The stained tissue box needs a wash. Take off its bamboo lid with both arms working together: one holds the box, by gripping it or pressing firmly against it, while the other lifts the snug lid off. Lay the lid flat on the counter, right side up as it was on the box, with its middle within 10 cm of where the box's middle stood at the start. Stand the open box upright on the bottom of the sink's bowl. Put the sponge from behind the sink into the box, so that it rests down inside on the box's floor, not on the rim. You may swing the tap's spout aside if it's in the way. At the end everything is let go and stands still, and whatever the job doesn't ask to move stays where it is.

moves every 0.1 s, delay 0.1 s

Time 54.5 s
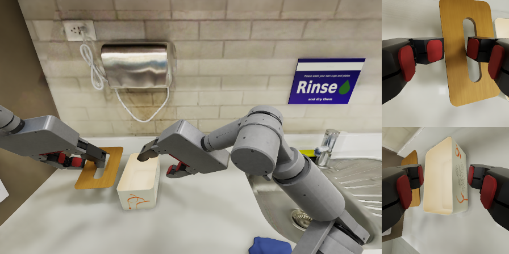C527 R466608387443563553576565504106e571592310 L399614392514583553599486496020e365582309 E500526

L500502500
L500502500
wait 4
R499505500500500500480
R498511500500500500480
R498514501
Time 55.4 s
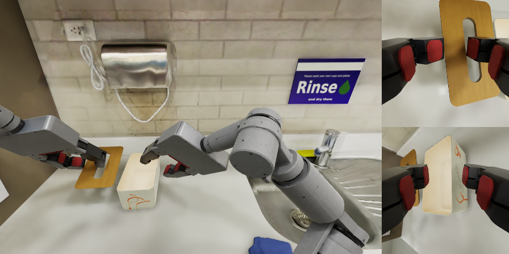C527 R466610387443563553576565504085e572593310 L399614392514583554599486496020e365582309 E500526

R498509500500500501505e514502504
R499509500500500501478e516500505
R499512501500500500481
R498513501500500500509
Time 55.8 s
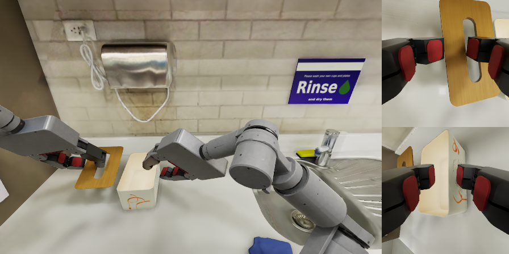C527 R465615387443562553575566505063e575595310 L399614392514583554599486496020e365582309 E500526

R499510500
R500510500e509503501
R500512500e511503501
R500508501500500500509
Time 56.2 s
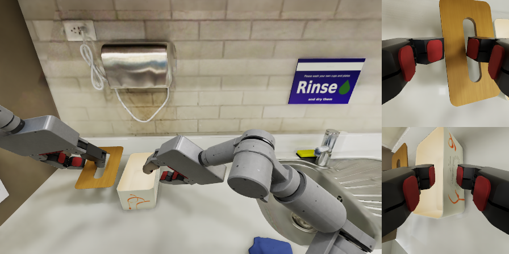C527 R464620387443562553575566505064e577597309 L399614392514583554599486496020e365582309 E500526

R500507501
R500509500
R500509500
R500505500500500500460
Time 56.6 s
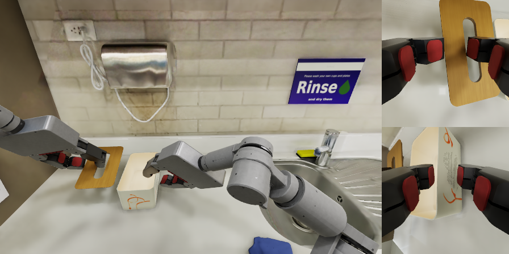C527 R464624387442562553575566505064e578599309 L399614392514583554599486496020e365582309 E500526

R500500500500500500460e505499502
R500500500500500500478e505498502
R500500500500500500476
hold
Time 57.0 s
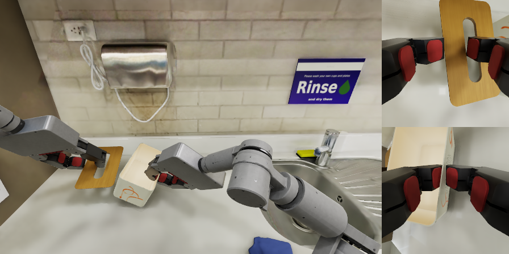C527 R464625387443562553575566504003e579599309 L399614392514583554599486496020e365582309 E500526

hold
hold
hold
hold
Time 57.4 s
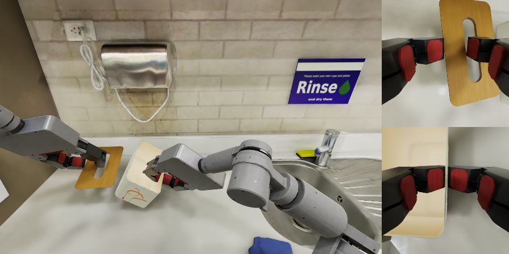C527 R464625387443563553576565504002e579599309 L399614392514583554599486496020e365582309 E500526

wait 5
R500493500
R500487500
R500486500
R500486500
R500486500
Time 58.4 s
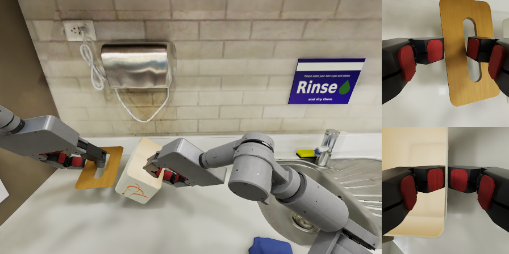C527 R465621388443563553576565504002e579596310 L399614392514583554599486496020e365582309 E500526

R500486500
R500492500
R500498500
hold
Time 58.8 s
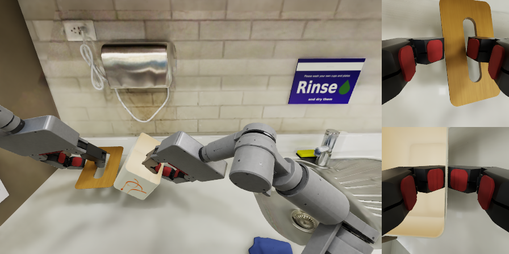C527 R465616388443563553576565504002e578593312 L399614392514583554599486496020e365582309 E500526

hold
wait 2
R506500498500497499499
R512500497499495499499
R513500496497495499499
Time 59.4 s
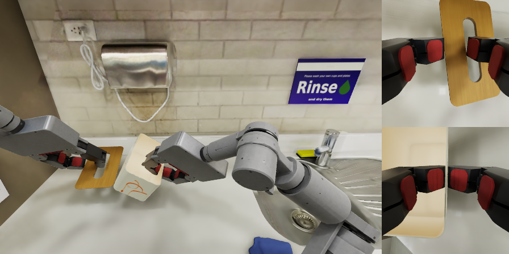C527 R466616386442563551576565507002e579593312 L399614392514583554599486496020e365582309 E500526

R514500497497495498499
R514499497498494498499
R512499497498495499499
R512501497499498499499
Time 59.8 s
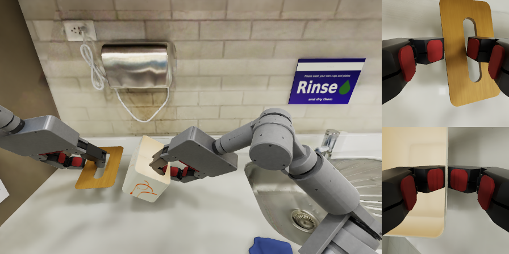C527 R472616385439566544577563511002e583592313 L399614392514583554599486496020e365582309 E500526

R513502498500499498499
R513502498
R514502498500500498499
R514502499
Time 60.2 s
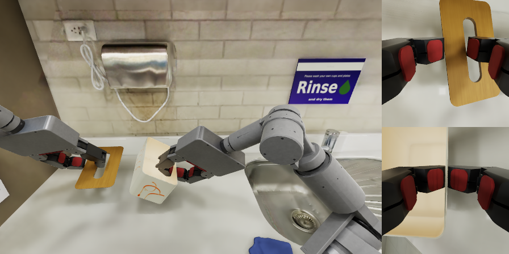C527 R477617385440568543578561511002e585593314 L399614392514583554599486496020e365582309 E500526

R514502499500500498499
R514502498
R509501498
R509501499500500499499
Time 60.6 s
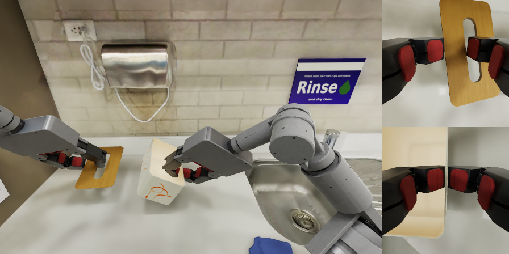C527 R483618384442569543579560511002e588593314 L399614393514583554599486496020e365582309 E500526

R512502499
R514502498500500498499
R514502498
R514502499501500498499
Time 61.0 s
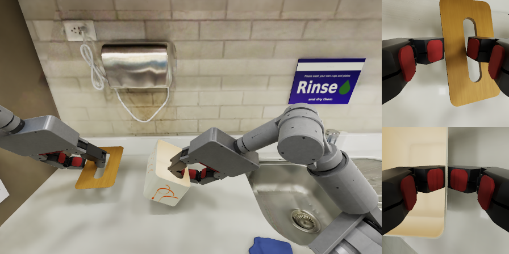C527 R488618384443570543581558511002e590594314 L399614392514583554599486496020e365582309 E500526

R514502499
R514502498500500498499
R510502499
R510501499
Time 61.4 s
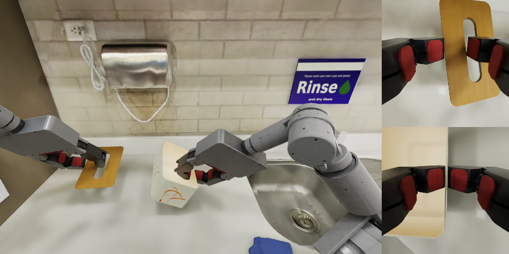C527 R494620383445571544582556512002e593595314 L399614392514583554599486496020e365582309 E500526

R513501498500500499499
R514502498e500504499
R514502499500500498499e499505498
R515502499
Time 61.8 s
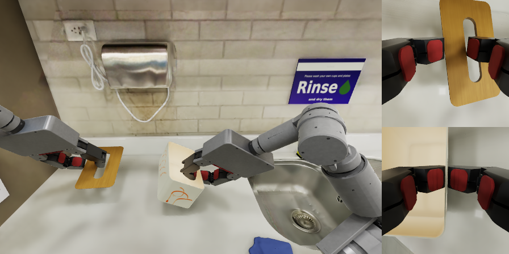C527 R500620383446572544583555512002e595596314 L399614393514583554599486496020e365582309 E500526

R513502498500500498499
R513502498
R510502499
R510501499501500499499 L504501500
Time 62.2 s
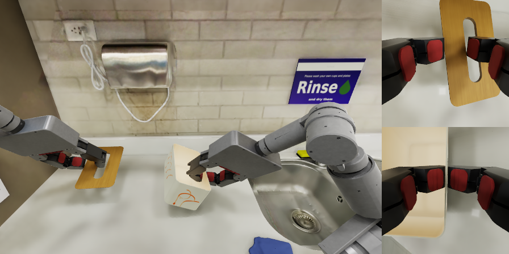C527 R505621382448573544584553512002e597597313 L399614393514583554599486496020e365582309 E500526

R513501499501500498499 L507501501499500501500
R514502499e498502499 L508501501
R514502498500500498499e498503499 L509501501499501502500
R514501499 L509502501
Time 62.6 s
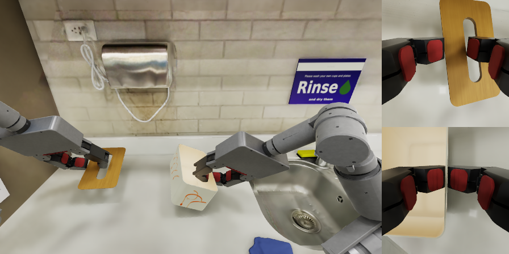C527 R511622382450574545585551512002e598598313 L401615393513584553599487496019e367581310 E500526

R513501498500500498499 L509501501499501501500
R514502499 L509501501
R510501499 L506500500500500501500
R510500499500500499499 L506501500500501502500
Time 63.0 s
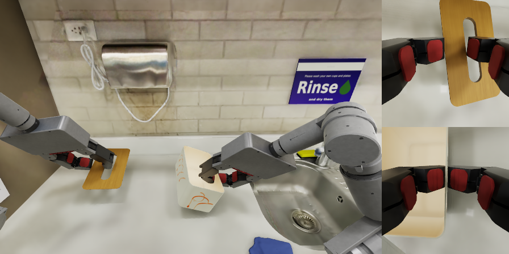C527 R516622381451575545586549512002e600598313 L405615393512585551599489495019e369580312 E500526

R513500499e498502499 L508502501
R514501499500500498499e497503499 L509501501499501501500
R514501500 L508501501499500502500
R513501499 L508500501
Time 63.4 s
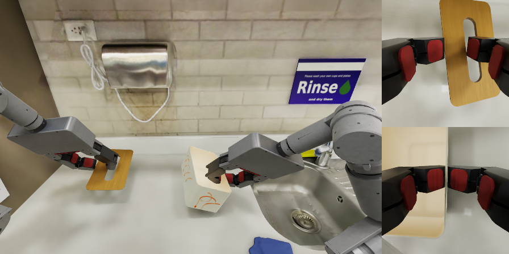C527 R521623381453576545587547512002e601599313 L408616393511586551599491494019e372579313 E500526

R514500499500500499499 L509501501499501501500
R515500500 L509501501499501502500
R510500500500500499499 L506500500
R510500499e496502500 L506501500499501501500
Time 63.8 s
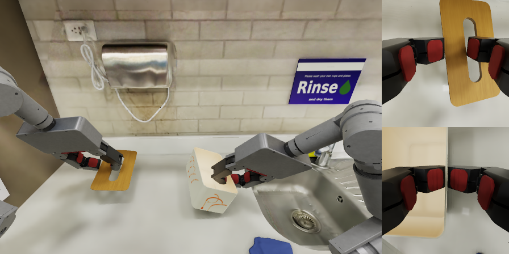C527 R527623381454577545588546512002e603599312 L412617394509586549600494493019e375578314 E500526

R513500499500500499499e497503499 L508501501
R514499500501500498499 L509501501500501502500
R513500500 L508501501e514500503
R514500500 L508501501499500501500e515499503
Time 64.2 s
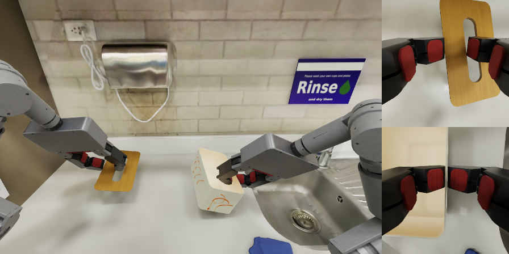C527 R531623381455577545589544512002e603600312 L415617394508587549600496492019e378577315 E500526

R514500500500500499499 L509502500499500502500
R514500500e501498501 L509501500499501502500
R510500499500500499499 L506500501
R510500499 L506501501
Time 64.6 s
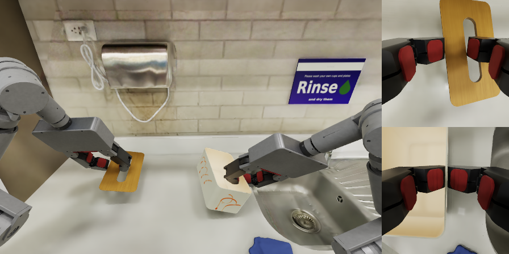C527 R538623381456578546589543512002e606600312 L419618394506588548600498491019e383576316 E500526

R512499500500500498499 L507502501499501501500
R514499500 L508501500
R514500500 L507501500499500502500e514500502
R515500500500499499499 L507502501e516500502
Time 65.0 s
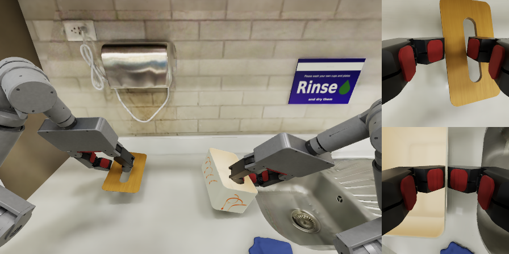C527 R543623381458578546590541512002e607600312 L421619395505588546600499491019e385575317 E500526

R514500500 L508502501500501502500
R514499499500500499499 L508502500
R510499499 L505501500499501501500
R510500500500500499499 L505501500
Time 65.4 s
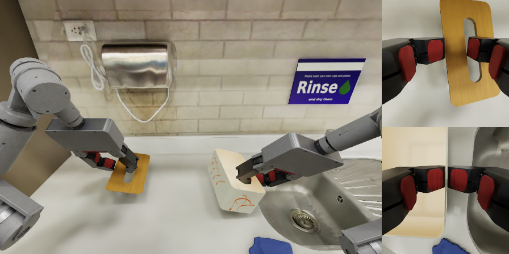C527 R549623381459579545591540513002e611599312 L424620395504589546599501490019e390575318 E500526

R513500500 L505502501
R514500500500500498499 L506502501e511503500
R514500500 L505502500e512503500
R514499499 L506503500500500501500
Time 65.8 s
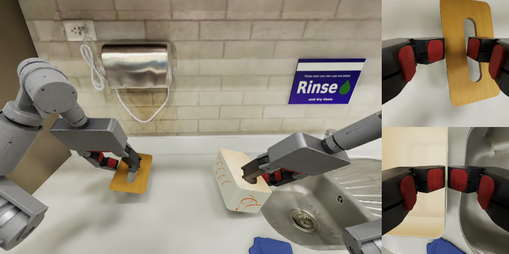C527 R554623381460580546591538513002e613599312 L427620396504589546599501489019e393575318 E500526

R515500499500500499499 L506503500
R514500500 L506503500
R510499500 L504502500
R510500500500500499499 L503502500
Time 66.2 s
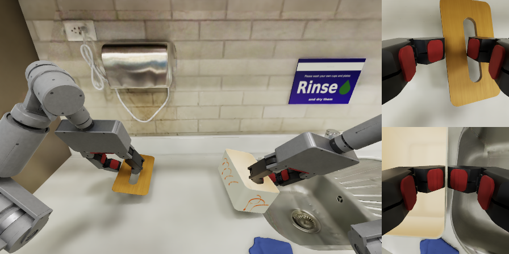C527 R560623381461580546592537513002e617598311 L429621396503589545599502489019e395576318 E500526

R512500500 L504502500
R514499500500500498499e515496497 L504503500
R514500499e516496496 L504503500
R514500500 L504504500
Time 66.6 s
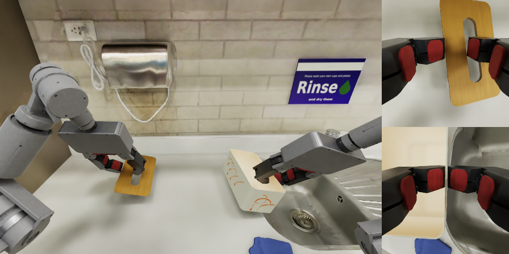C527 R565623381463581546593536513002e620597310 L431623396503589545599502489019e396577318 E500526

R515500500501500499499 L504504500
R514499500 L503503500
R510500499500500499499 L503502500
R510500499 L503502500
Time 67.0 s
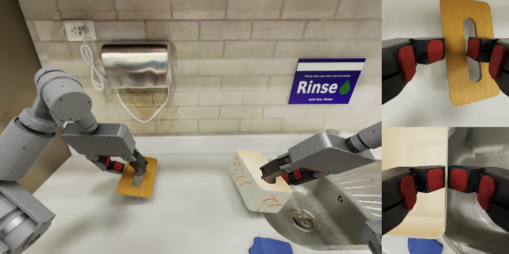C527 R571623381464581546593534513002e625597309 L432624396503589545599502489019e397578318 E500526

R513499500500500499499 L503503500
R514499500 L503504500
R514500500500500498499e514495496 L503504500
R514500500e515495495 L504503500
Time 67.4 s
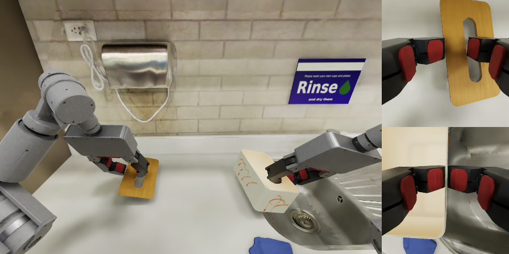C527 R576623381465581546594533513002e627596308 L433626396503589545599502489019e397579318 E500526

R514500499 L504503500
R514499499500500499499 L504503500
R510499500 L502503500
R510500500
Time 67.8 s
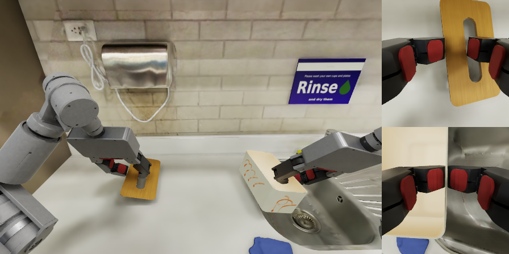C527 R581623381466582546594531513002e632595307 L435627396503589545599502489019e398580317 E500526

R513500500500500499499
R515500500
R514500500500500498499
R514499499
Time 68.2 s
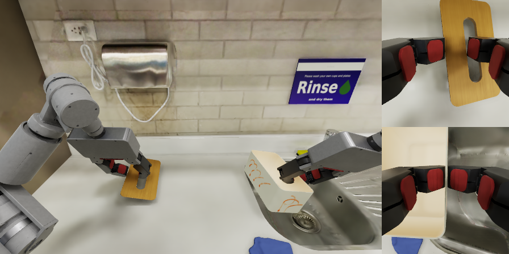C527 R587623381468582546595530513002e634594306 L435627396503589545599502489019e398580317 E500526

R514499499e511497494
R514500500500500499499e510498494
R510499500
R510500500500500499499
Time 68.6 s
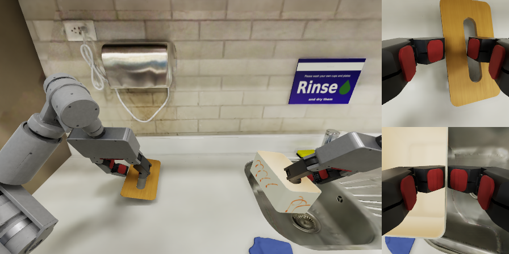C527 R593623381469583547595528513002e637594304 L435627396503589545599502489019e398580317 E500526

R513501500
R514501500500500498499
R514501500
R514501499e512497493
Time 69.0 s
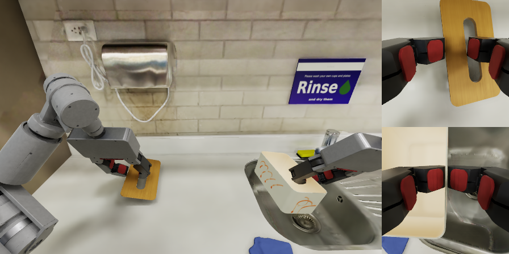C527 R598624381470583547595526514002e639594303 L435627396503589545599502489019e398580317 E500526

R514501499500500498499e513496492
R511501500
R508506500
R508510499500500498499
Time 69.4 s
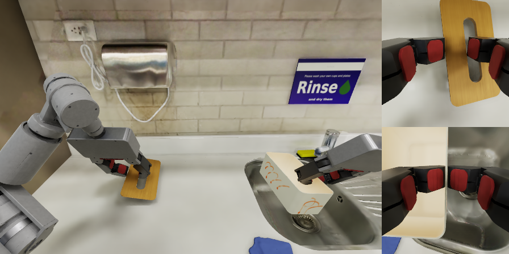C527 R603624381472583547596525514002e642593301 L435627396503589545599502489019e398580317 E500526

R508511499
R508511499500500498499e511503489
R506510500e511502489
R504511499
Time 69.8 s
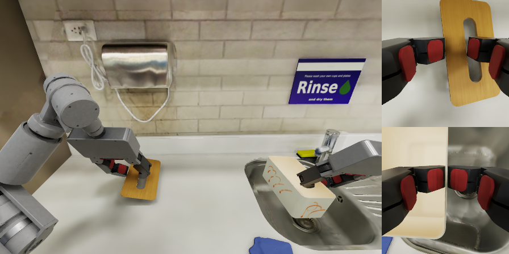C527 R606629381474584547597522513002e645596298 L435627396503589545599502489019e398580317 E500526

R502513499500500498499
R501514499
R501514499
R501514499500500498499
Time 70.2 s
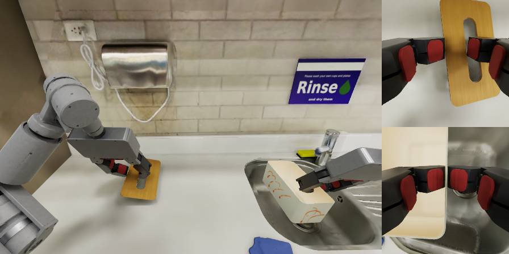C527 R607634381476585547597520514002e646599295 L435627396503589545599502489019e398580317 E500526

R501512499e506503491
R501512499e508503489
R500513499500500499499
R501513500500500498499
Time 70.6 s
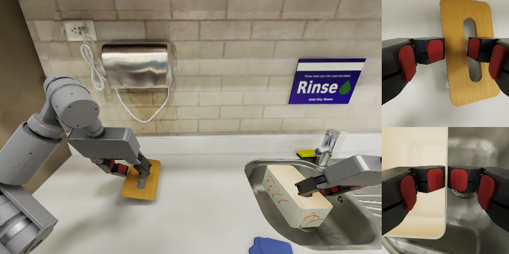C527 R607640381477585548597518514002e648601292 L435627396503589545599502489019e398580317 E500526

R501513500
R501514499500500498499
R501512499e506503490
R500512499500500499499e508502489
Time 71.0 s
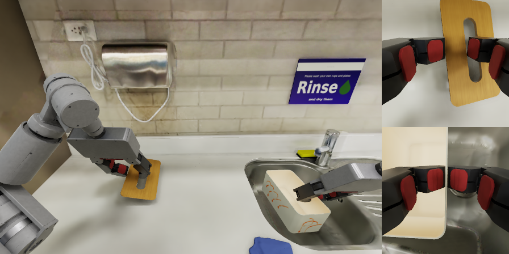C527 R608646380480586548598516514002e648604289 L435627396503589545599502489019e398580317 E500526

R501513499501500499499
R501514499500500498499
R501513499
R500511499500500499499
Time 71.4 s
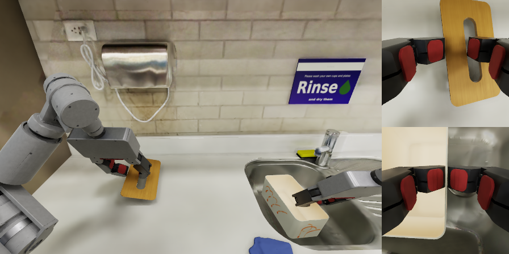C527 R608651380481586548598514514002e650606285 L435627396503589545599502489019e398580317 E500526

R501510500e507500491
R501508500500500499499e508497492
R501507499
R500507499500500499499
